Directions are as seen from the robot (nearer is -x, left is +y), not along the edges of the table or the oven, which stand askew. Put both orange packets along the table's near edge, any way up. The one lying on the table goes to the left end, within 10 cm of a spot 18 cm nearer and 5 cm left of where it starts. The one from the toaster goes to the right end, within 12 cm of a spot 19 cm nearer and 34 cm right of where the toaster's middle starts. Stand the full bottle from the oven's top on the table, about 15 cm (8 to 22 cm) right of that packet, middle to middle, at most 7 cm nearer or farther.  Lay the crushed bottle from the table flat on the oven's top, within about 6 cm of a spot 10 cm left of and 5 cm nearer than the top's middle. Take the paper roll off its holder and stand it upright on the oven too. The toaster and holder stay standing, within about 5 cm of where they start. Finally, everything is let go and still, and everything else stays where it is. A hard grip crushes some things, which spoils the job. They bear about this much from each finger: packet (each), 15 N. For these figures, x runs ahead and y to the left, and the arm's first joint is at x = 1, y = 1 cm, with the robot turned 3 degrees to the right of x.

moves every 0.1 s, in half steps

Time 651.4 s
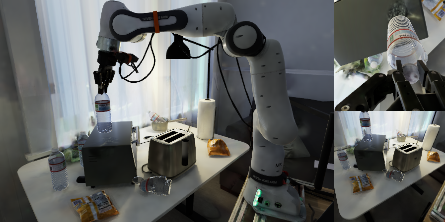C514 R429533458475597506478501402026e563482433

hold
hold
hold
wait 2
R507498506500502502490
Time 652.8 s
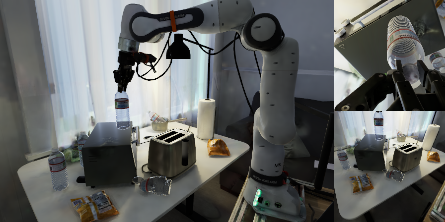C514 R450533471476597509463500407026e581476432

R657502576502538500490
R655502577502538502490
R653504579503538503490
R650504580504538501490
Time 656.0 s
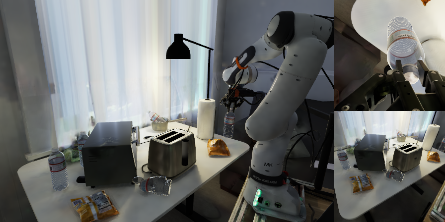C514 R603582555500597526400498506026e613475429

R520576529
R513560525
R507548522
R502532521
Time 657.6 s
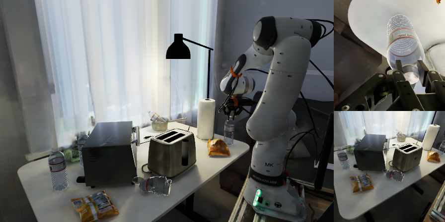C514 R604595559501596526400499506026e606475439

R504504501
R504504499
R503504497
R503504495
R503504495
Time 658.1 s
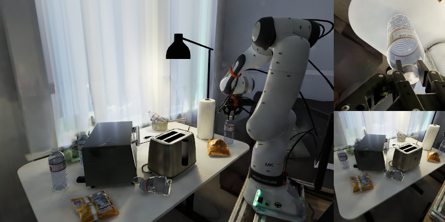C514 R604595559502596527400500506026e606475440

R503504495498500500527
R503504495498500500527
R503504495498500500527
R501502496500500500519
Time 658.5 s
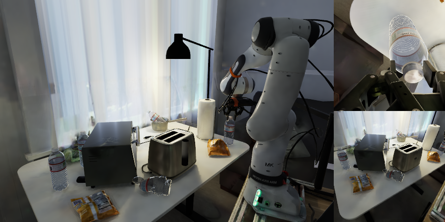C514 R605596559502597526400501507047e606475440

R497498497500498500510
R495494497
R494494499
R494494499
R494494499
R494494499
R495494497
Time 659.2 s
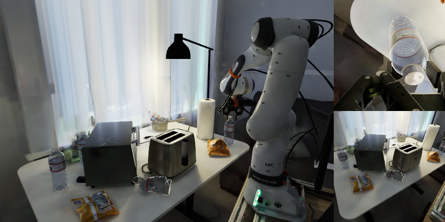C514 R605596559502597526400501506053e605475440

R497496497
R499490496
R501486496
R501470494
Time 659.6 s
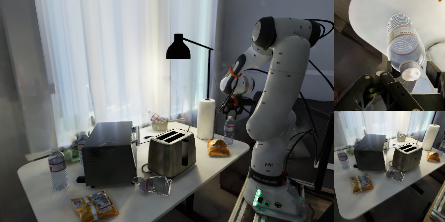C514 R604594560501596527400500505053e606475439

R500456492
R490444481498498500500
R480434471497496497500
R457438452497490495500
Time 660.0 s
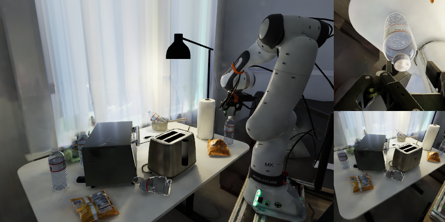C514 R601587558501596527400501500053e610475433

R440444438498484491500
R415462414500476490500
R398478396501470488500
R389490383501466488500
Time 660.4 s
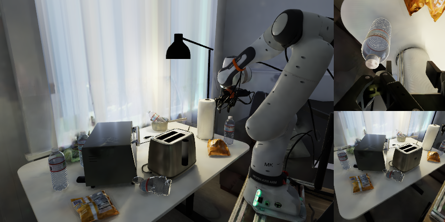C514 R587580548502596528401506485053e615476423

R386496377501466488500
R386496377501464488500
R385496379499464485500
R383498380499464485511
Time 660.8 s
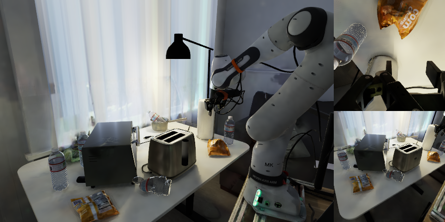C514 R567579531501596529408512464054e620477414

R383498382501464486511
R384500384501464486516
R386502387501464484508
R385504389501464484513
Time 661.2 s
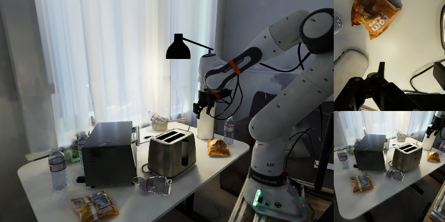C514 R548578514501595532419520444072e623479410

R383506388500464484508
R381506388499464485513
R379508387497464485508
R381510388497464485508
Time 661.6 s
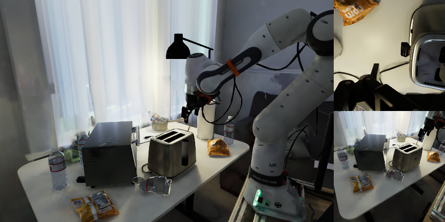C514 R529577497500594534436526428086e623479411

R383512390498464483500
R394514385498464483500
R404518377496464481500
R425524365496464481500
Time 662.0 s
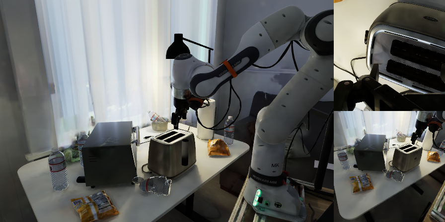C514 R514579479499593536455531416088e620477415

R442526356496464481500
R458528347498462481500
R467530341498462481500
R474532341498462481500
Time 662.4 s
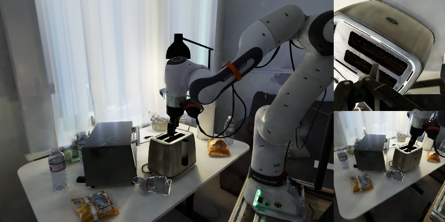C514 R506582456498593536476535409088e618477416

R478536341498462481500
R474546359498468481500
R468554376498472483500
R458568405497482485500
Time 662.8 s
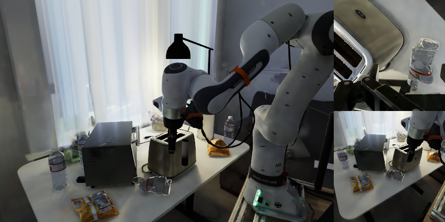C514 R503587436496593538497537407088e614476417

R445578424496488489500
R434592448496496491500
R426600465497502493500
R429596478497504495500
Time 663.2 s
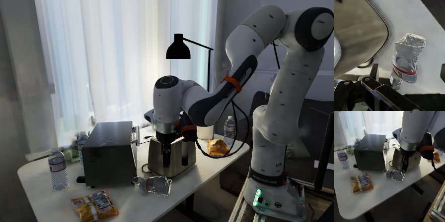C514 R497598428497593537504537407088e600474419

R434588485497506497500
R447570490497506497500
R457552492498506498500
R469534493498506500500
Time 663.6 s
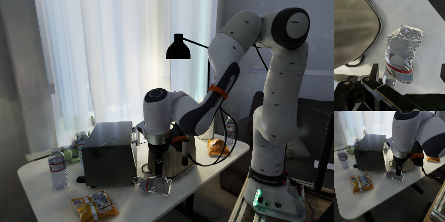C514 R491607427499593536504536407088e586475422

R477520493
R485514495
R488510497
R490510498
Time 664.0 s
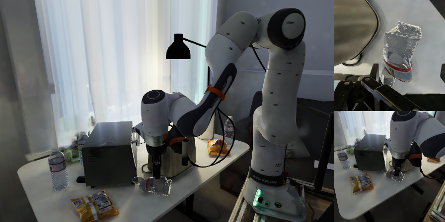C514 R489607426499593536504536407088e584475422

R490510498
R492510498
R494510499
R496506499
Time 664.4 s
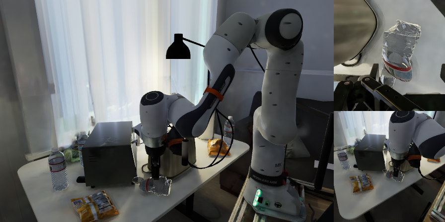C514 R488609426499593536502536407088e582475422

hold
hold
hold
hold
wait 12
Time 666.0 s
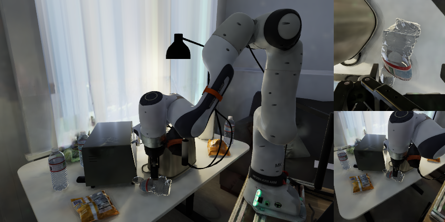C514 R488609426499594535502535406088e581476423

hold
R504502501
R503508505
R502514509500502498500
R499528516500506500500
R495542523500508500500
R489562530498512500500
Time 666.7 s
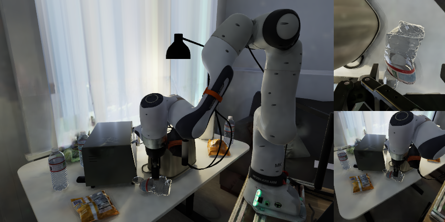C514 R489611429500593537500537407088e580476423

R484578533496512499500
R484586533496512499500
R483588531496510499500
R482584525496508499500
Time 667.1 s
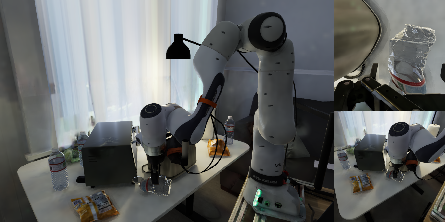C514 R489620434502593537496537407088e572478427

R481580520496506501500
R480572516496504501500
R480568516
R482558515
